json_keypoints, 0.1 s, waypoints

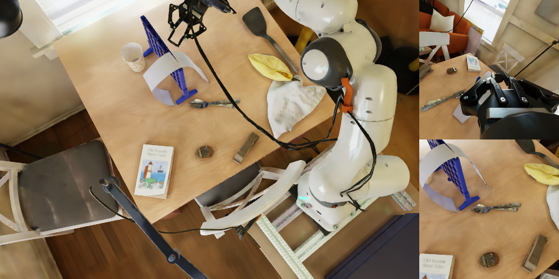R 663 134 333, -26 88 -40, 82 42 38, 30. Camera 161 366 1236, 19 -13 -97, -60 -80 -1
{"arm": {"points": [693.6, 28.1, 380.8, 641.8, 123.0, 322.9, 683.4, 144.0, 342.2]}}

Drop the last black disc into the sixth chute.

{"arm": {"points": [743.4, 15.8, 372.8, 713.2, 126.7, 337.0, 731.8, 131.8, 342.6]}}
